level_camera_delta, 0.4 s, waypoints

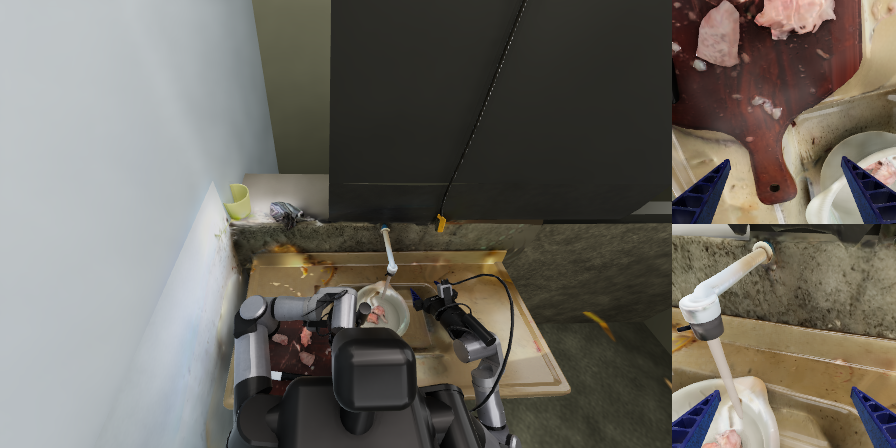R 366 909 526, -29 29 91, 95 -1 31, 103. L 31 998 357, -10 99 8, 15 -6 99, 92. Camera 1216, 2 73 68, 100 -3 0

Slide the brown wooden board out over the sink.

L515505470493481500499
